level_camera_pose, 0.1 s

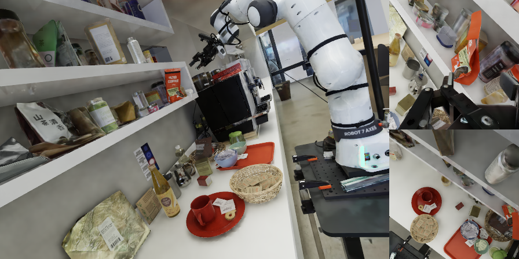R 39 -116 1198, -92 37 -16, -34 -52 78, 71. Camera 530, -8 20 98, 93 37 0
R510471550408537484466448578071

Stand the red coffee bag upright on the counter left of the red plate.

R509470551408536485467449579071
